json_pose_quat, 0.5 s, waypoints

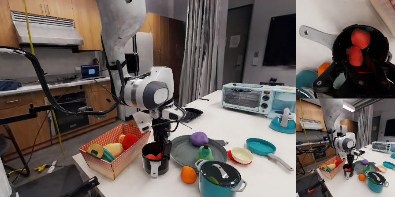R 474 52 58, 0 0 -100, 39 92 0, 47. Camera 117 -318 433, 60 75 -26, 78 -63 -3
{"arm": {"position": [0.474, 0.052, 0.058], "rotation": [0.001, 0.200, 0.980, 0.001], "gripper": 0.047}}

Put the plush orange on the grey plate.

{"arm": {"position": [0.469, 0.053, 0.065], "rotation": [0.000, 0.200, 0.980, 0.001]}}
